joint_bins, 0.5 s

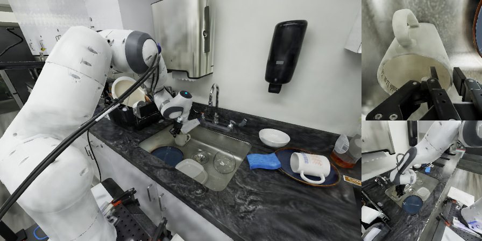R joints 10 39 8 -109 39 157 -107, 625 233 -50, 12 38 -92, -99 8 -10, 27. Camera 23 -374 489, 65 61 -45, 66 -75 -5

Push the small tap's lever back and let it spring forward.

168 74 103 94 92 139 197 0
